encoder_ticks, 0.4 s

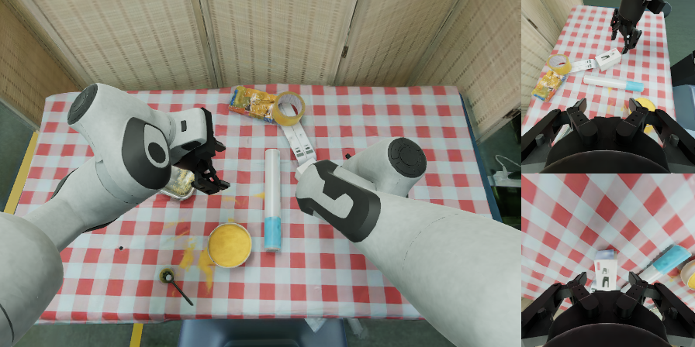R joints 14 9 -9 -143 32 162 74, 513 -212 105, 20 16 -97, -60 80 1, 85. L joints -13 1 0 -132 -42 136 55, 520 56 226, 8 -49 -87, -99 -14 -1, 85. Camera 231 -42 878, 38 2 -92, 0 -100 -2
2208,2149,1946,420,2409,3889,2894,85,1902,2059,2052,550,1567,3594,2668,85

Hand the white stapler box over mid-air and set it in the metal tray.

2201,2196,1967,434,2455,3928,2870,85,1902,2059,2052,550,1568,3594,2668,85
